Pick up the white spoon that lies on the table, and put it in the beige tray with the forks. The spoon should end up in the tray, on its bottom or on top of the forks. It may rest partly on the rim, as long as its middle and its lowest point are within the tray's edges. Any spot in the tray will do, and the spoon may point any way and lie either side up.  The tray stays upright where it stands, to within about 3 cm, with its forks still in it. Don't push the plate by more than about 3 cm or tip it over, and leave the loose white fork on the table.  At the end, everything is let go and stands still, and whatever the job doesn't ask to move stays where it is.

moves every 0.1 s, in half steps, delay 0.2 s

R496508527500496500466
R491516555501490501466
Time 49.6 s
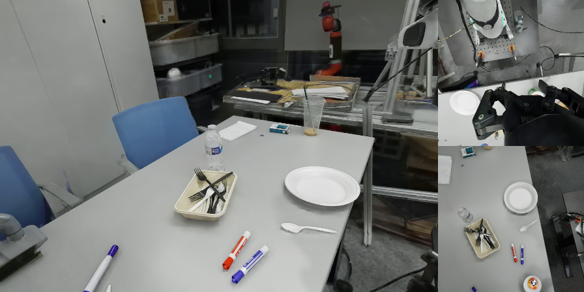C526 R556557299501600490432493427089e662470252

R487524582503486500469
R484532599503484500479
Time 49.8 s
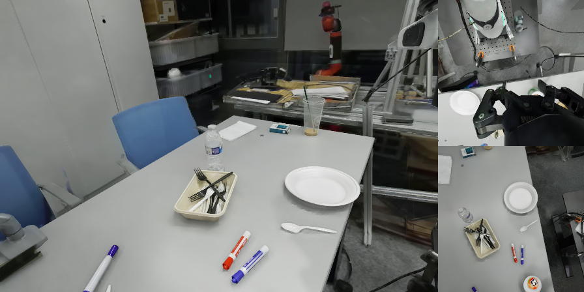C526 R556557299501600490432493427086e662469252

R483534606503484500489
R484524585501486499500
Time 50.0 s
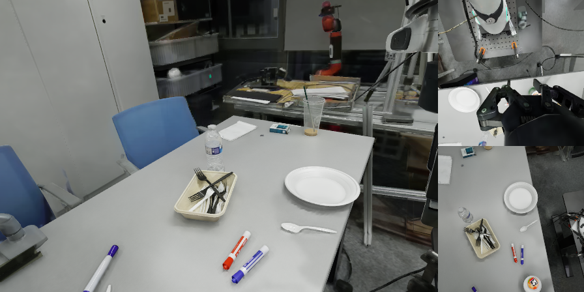C526 R556559304500600492435493424061e659467254

R484524585501486499500
R482526586501486499500
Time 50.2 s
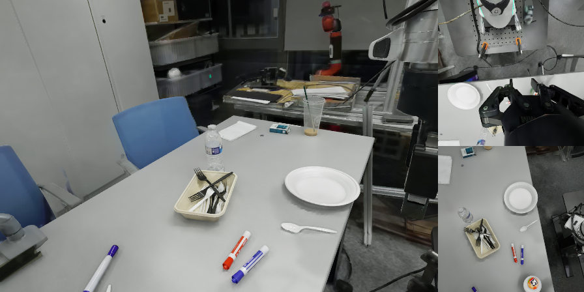C526 R555561309500600492437494422054e656465256

R481530596503484500500
R485526581503486500500
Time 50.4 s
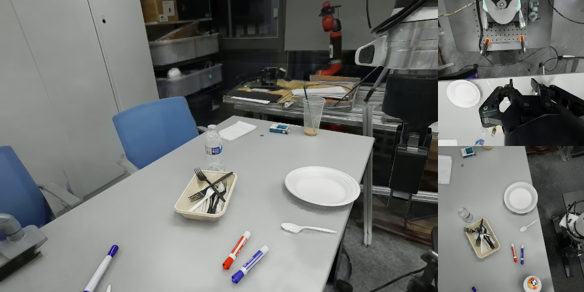C526 R554563314500600492440494421054e652463258

R485532584504486499500
R484534588504484499500
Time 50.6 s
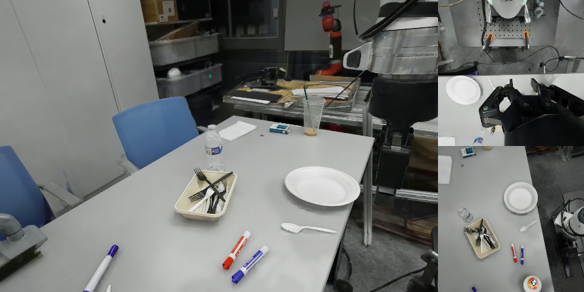C526 R553566321500600493443494418054e646460262

R484540596504484499500
R487532582503486500500
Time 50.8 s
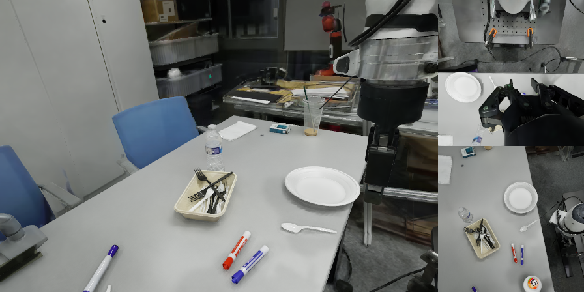C526 R552568325500600493445494417054e643459264

R487538582501486499500
R485542586504484499500
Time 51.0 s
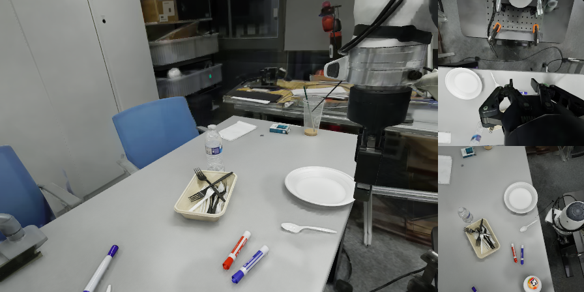C526 R551571332500600494449495414054e638457269

R484548593504484499500
R488540578504486499500
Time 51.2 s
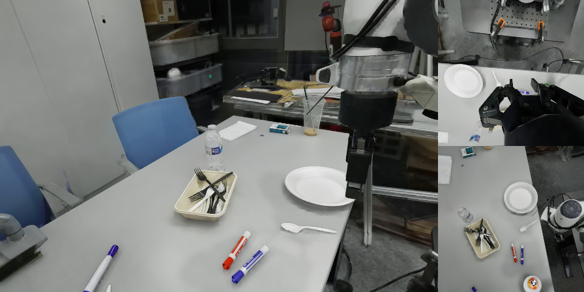C526 R550573335500600494451495413054e635456271

R488546578504486499500
R488552581504484499500
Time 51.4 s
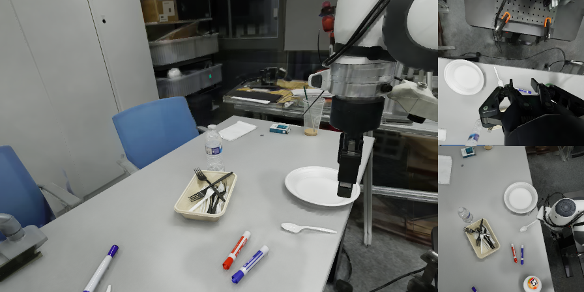C526 R549577342500600495455496411054e629455276

R487558588506482500500
R491548575503486500500
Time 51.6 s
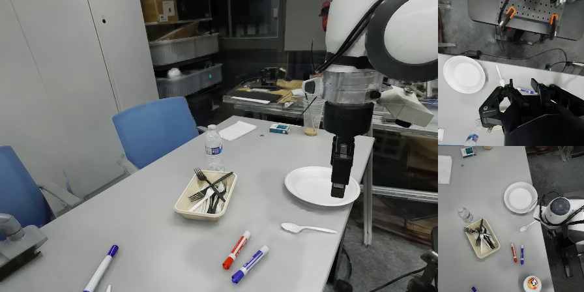C526 R549580345500600495457496410054e626455279

R489554574503486500500
R488558575503486500500
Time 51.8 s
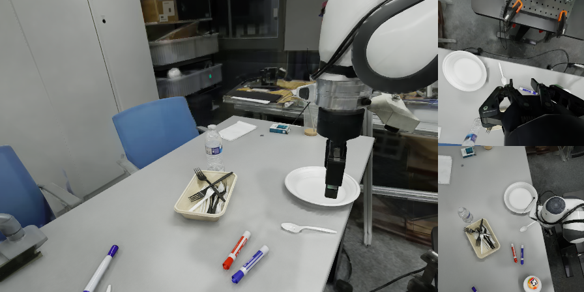C526 R548585351500600496461497408054e620456284

R485566578504484501500
R486554565503488500500
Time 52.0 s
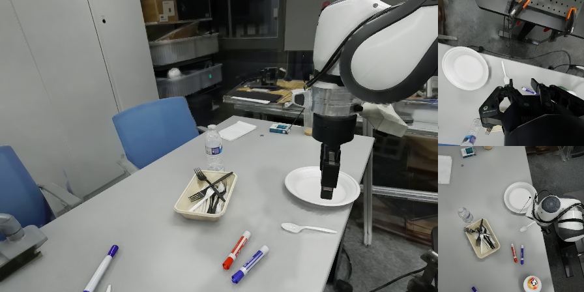C526 R547588354501600497463497407054e617456286

R486562562501488501500
R485568561501486501500
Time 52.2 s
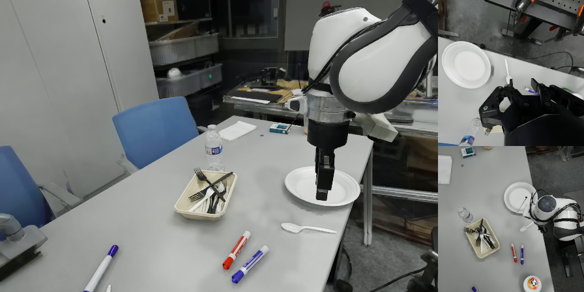C526 R547592359501600498467498406054e613457290

R485574561503484503500
R489564554503488503500
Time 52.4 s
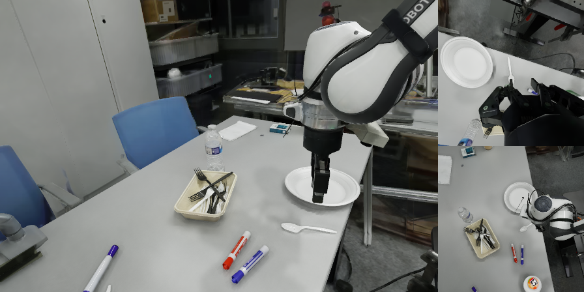C526 R546597363501600498471499404054e607459295

R491560547501492501500
R489552540501494501500
